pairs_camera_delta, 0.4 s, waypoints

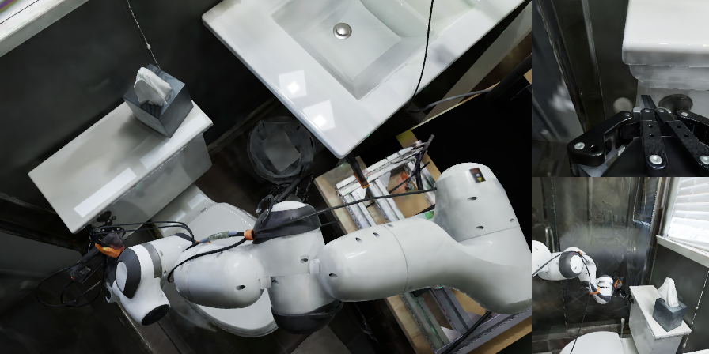R -471 147 1093, -66 -47 59, 68 -70 21, 0. Camera 1040, 0 -28 -96

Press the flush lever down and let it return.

position x=-2 y=+3 z=+20 rotation rx=-0.1 ry=+1.2 rz=+0.6
